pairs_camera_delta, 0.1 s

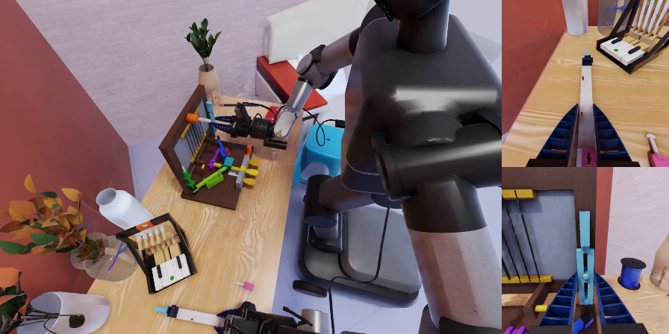R -152 -194 893, -97 -20 14, 24 -80 55, 26. L -89 454 607, -85 18 50, 16 -81 56, 24. Camera 796, -1 -56 -83

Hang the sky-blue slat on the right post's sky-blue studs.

R: position x=+1 y=+4 z=+6 rotation rx=+0.0 ry=+0.3 rz=-0.3 grip=-4 | L: position x=+0 y=+0 z=+0 rotation rx=-0.1 ry=+0.0 rz=+0.0 grip=-1
